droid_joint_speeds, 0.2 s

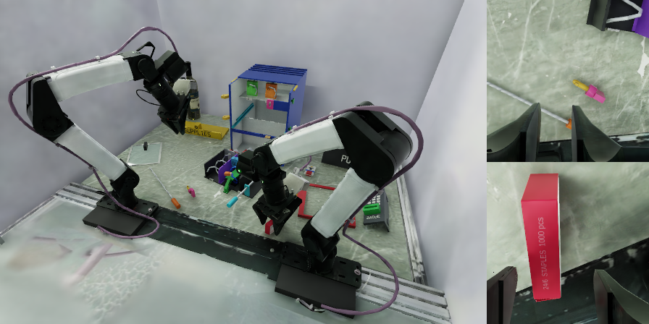R joints 67 74 36 -56 15 94, 72 -159 36, 21 -16 -96, -46 -89 5, 48. L joints -29 63 67 -65 -9 -23, 210 206 214, 49 -10 -86, -7 -99 8, 18. Camera -447 -266 627, 77 29 -58, 35 -94 0

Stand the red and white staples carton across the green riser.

[-0.04, 0.05, -0.07, 0.12, -0.01, -0.04, 0.44, 0.00, 0.00, 0.00, 0.00, 0.00, 0.00, 0.78]
